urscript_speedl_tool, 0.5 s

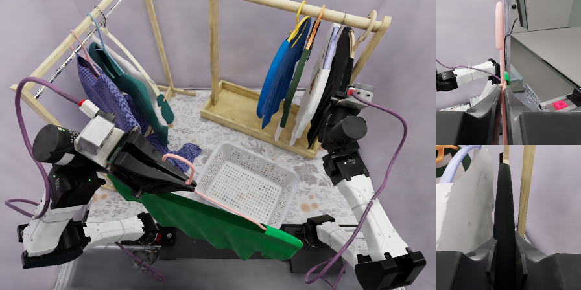R 362 536 504, 35 -21 91, 93 1 -36, 16. L -54 354 148, 89 -31 -34, -35 1 -94, 5. Camera 961, -1 85 52, 100 1 0

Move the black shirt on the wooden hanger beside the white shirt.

speedl(in_tool([0.005, 0.002, -0.010, -0.01, -0.03, -0.03]), a=5) # right
rq_move(154) # right
speedl(in_tool([0.000, 0.000, 0.000, 0.00, 0.00, 0.00]), a=5) # left
rq_move(255) # left
